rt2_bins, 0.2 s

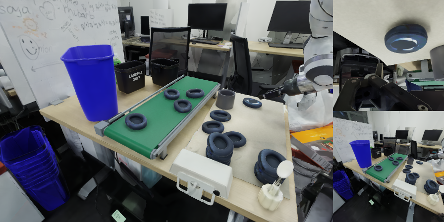R 569 -356 82, 78 6 -62, -8 100 0, 89. Camera 180 481 465, 72 -45 -53, -53 -85 0

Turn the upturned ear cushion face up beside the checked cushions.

0 130 128 115 128 128 129 0
